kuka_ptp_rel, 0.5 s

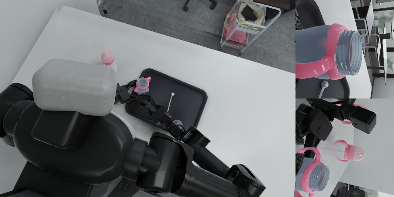R joints 11 -72 49 -118 -20 -28 -1, 265 -78 123, 49 85 -20, 87 -47 15, 13. L joints 17 21 -34 -113 2 11 -7, 348 -69 47, 66 -69 -29, -72 -69 0, 58. Camera 30 -186 986, 27 9 -96, 32 -95 0

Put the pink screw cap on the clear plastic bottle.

R: PTP_REL {A1 -0.47, A2 -5.75, A3 -1.16, A4 -0.88, A5 2.57, A6 -0.32, A7 1.44}
R: GRIP(54.0)
L: GRIP(18.0)
